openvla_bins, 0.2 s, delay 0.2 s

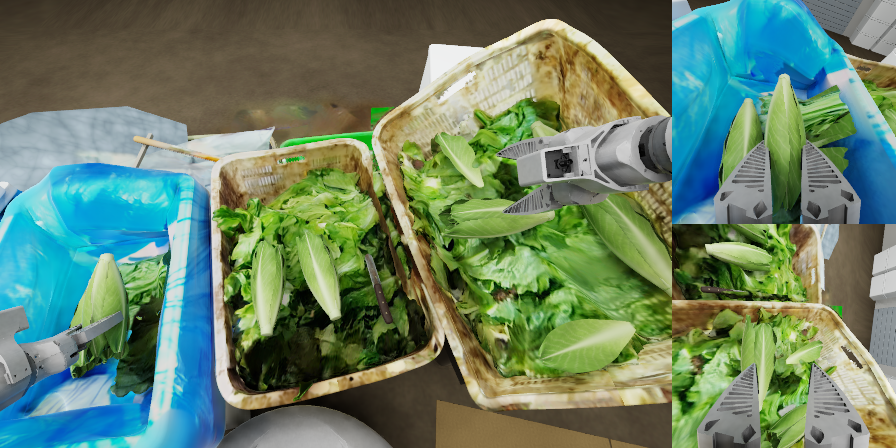R 311 -76 549, -9 1 100, -11 -99 0, 93. L -498 208 653, 3 -11 99, 96 -28 -6, 57. Camera 1046, 1 -55 -84

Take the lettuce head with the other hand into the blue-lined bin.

132 132 130 126 129 128 197 128 130 132 128 128 128 113
